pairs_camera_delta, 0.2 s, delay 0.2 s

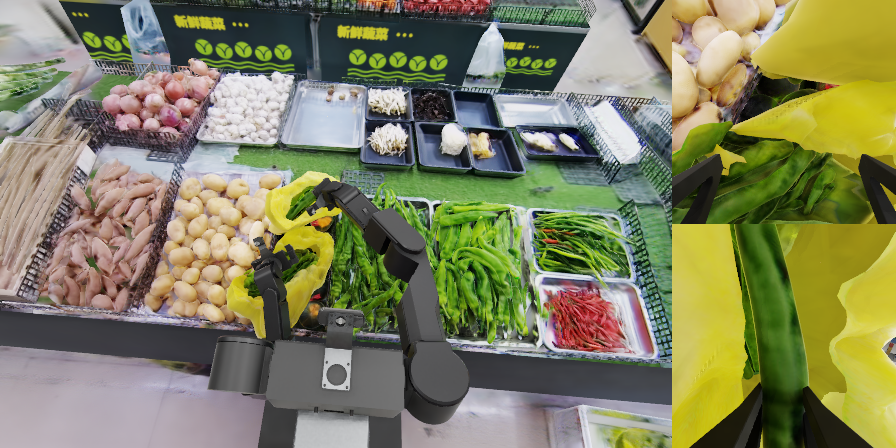R -73 -110 1375, -55 -9 83, -50 -76 -41, 25. L -195 105 1294, 6 -31 95, 89 -42 -19, 99. Camera 1327, 2 -54 -84

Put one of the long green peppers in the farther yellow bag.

R: position x=-4 y=+4 z=+8 rotation rx=+0.4 ry=+1.4 rz=-0.9 grip=+24
